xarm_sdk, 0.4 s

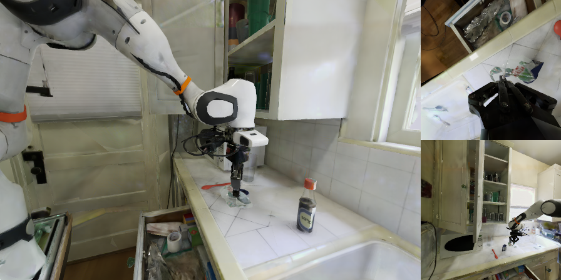R 570 -203 114, 0 2 -100, 77 64 1, 3. Camera 209 -572 390, 56 80 -20, 82 -57 0
arm.set_servo_cartesian([570.3, -203.2, 113.7, 179.5, -0.8, 130.0])
arm.set_gripper_position(31)

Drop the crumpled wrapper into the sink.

arm.set_servo_cartesian([570.6, -205.2, 114.0, 180.1, -0.6, 130.3])
arm.set_gripper_position(0)
